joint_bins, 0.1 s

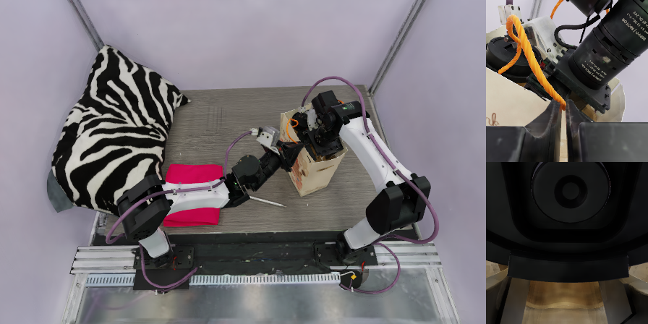R joints 17 89 86 -73 -2 -5, 277 -219 188, 23 11 -97, 38 -92 -1, 62. L joints -63 96 57 51 -17 -18, 266 -140 288, 68 -71 18, -72 -59 37, 4. Camera -170 9 952, 50 2 -87, -1 -100 -3

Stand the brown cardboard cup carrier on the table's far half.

128 129 132 125 128 128 255 128 128 128 128 128 128 0
